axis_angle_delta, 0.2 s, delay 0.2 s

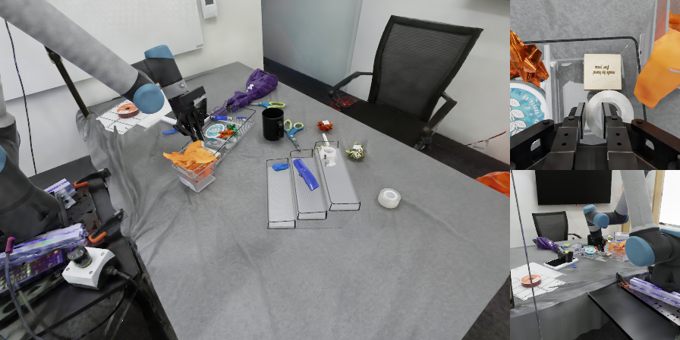R 521 31 76, 9 -35 -93, -92 -39 6, 17. Camera 264 -727 611, 40 62 -67, 81 -58 -6

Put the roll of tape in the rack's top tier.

position: 1.2 0.3 10.8; rotation: -0.13 -0.99 -0.01 0.2; gripper: 0.0
